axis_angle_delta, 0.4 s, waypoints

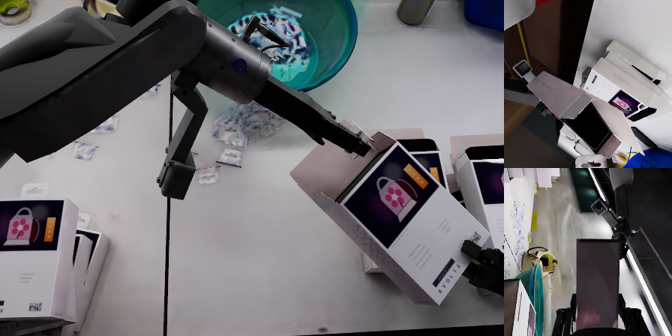R 228 -176 249, 50 83 23, -13 -19 97, 48. L 351 -32 338, -21 -79 -57, 79 21 -57, 39. Camera 124 95 803, 38 -3 -92, -5 -100 1

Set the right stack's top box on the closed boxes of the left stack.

right position: -0.3 0.6 0.6; rotation: 0.08 -0.22 0.97 4.2; gripper: 0.6
left position: -1.4 1.6 0.5; rotation: -0.47 -0.60 -0.65 5.5; gripper: 3.2
